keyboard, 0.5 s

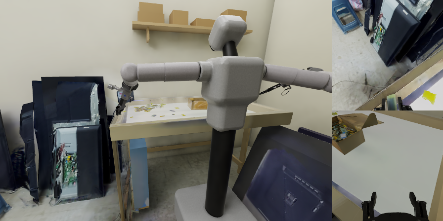R 797 169 1140, -55 58 60, 74 0 67, 70. L -365 300 1011, -45 88 17, 34 -1 94, 27. Camera 314, 0 27 96, 100 0 0

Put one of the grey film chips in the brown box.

L> r2 x14
